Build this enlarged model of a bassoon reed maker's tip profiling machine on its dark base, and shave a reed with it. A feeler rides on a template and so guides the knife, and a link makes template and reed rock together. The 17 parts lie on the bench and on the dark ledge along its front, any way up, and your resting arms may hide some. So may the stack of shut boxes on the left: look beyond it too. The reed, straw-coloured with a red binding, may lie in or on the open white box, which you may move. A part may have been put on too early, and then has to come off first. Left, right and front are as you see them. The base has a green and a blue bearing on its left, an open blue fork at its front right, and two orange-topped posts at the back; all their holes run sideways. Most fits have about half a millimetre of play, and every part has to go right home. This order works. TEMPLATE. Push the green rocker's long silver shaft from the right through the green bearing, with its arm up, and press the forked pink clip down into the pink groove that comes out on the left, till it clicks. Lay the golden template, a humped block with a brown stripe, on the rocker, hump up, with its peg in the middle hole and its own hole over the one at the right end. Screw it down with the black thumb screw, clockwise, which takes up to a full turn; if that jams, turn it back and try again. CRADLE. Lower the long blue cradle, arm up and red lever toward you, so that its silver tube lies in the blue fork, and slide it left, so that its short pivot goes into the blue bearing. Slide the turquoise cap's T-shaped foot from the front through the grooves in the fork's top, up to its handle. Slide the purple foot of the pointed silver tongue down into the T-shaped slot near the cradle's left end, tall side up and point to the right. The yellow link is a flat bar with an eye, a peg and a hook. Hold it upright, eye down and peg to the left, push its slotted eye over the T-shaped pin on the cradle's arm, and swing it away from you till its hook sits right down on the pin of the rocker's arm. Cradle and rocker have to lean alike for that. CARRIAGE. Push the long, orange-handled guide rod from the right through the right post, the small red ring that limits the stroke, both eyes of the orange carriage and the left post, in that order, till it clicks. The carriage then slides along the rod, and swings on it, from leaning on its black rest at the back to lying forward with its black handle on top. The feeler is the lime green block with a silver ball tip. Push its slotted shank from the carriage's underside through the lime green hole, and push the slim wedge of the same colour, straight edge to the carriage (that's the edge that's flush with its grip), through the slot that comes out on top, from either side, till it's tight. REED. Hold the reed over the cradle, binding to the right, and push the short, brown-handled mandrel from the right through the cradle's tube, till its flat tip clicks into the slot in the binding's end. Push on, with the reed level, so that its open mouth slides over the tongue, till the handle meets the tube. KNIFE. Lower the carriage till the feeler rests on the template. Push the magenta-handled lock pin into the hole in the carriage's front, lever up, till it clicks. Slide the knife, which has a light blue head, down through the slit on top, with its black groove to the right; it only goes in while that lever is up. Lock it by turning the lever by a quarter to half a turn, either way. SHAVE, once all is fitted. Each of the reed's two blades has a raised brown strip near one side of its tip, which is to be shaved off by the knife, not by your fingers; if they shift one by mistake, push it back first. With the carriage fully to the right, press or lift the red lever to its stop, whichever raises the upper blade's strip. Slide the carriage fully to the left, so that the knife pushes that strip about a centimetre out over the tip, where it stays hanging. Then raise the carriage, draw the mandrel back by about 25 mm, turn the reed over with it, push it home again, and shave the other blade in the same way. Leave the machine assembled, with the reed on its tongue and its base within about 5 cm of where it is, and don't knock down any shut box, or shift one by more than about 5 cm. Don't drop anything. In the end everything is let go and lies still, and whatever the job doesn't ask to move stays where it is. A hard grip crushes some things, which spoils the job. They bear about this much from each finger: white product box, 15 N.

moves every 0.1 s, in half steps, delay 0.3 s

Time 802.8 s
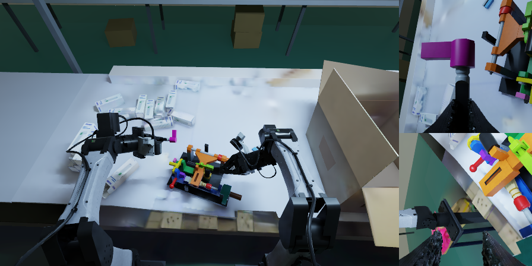C551 R517662336415552496547580537035 L466649360573548548498572431011

L555532441486526491490
L549536442484524491490
L551546439484524491490
L563556429482528491490
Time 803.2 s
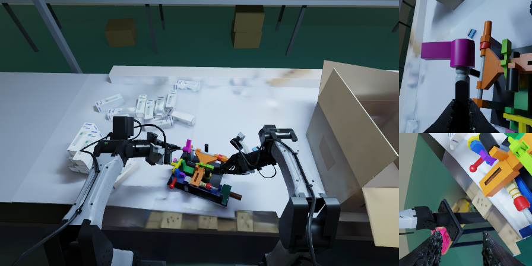C551 R517662336415552496547580537035 L478651352582546533488571431011

L549544444486522493490
L536552460490516492490
L527558469492510494490
L527568471490506496490
